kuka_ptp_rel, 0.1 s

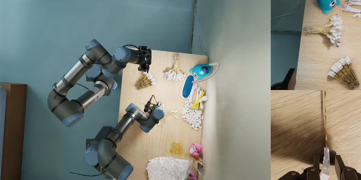R joints -41 -114 -112 -44 90 -108, 459 15 18, 0 0 -100, 41 91 0, 23. L joints -46 -54 -110 -85 70 40, 377 357 433, 49 -2 -87, -1 -100 1, 87. Camera 295 218 1995, 0 -3 -100, 100 1 0

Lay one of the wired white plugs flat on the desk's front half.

R: PTP_REL {A1 -0.01, A2 -0.04, A3 -0.04, A4 0.12, A5 0.03, A6 0.00}
R: GRIP(16.2)
